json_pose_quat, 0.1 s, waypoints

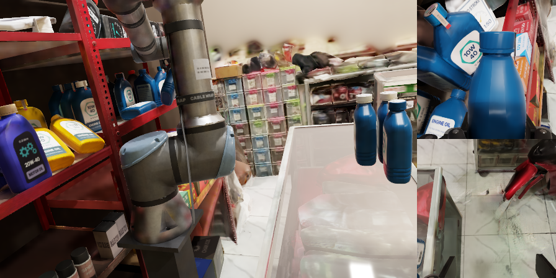R 376 -456 408, 46 -2 -89, -1 -100 2, 87. L 651 600 318, 51 51 -69, 24 -86 -45, 55. Camera -551 8 391, 89 36 -28, 32 -93 -16
{"right": {"position": [0.376, -0.456, 0.408], "rotation": [0.012, 0.971, -0.002, 0.238], "gripper": 0.087}, "left": {"position": [0.651, 0.600, 0.318], "rotation": [0.260, -0.919, -0.046, -0.292], "gripper": 0.055}}

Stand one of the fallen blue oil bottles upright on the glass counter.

{"left": {"position": [0.641, 0.577, 0.337], "rotation": [0.217, -0.876, -0.065, -0.426], "gripper": 0.015}}
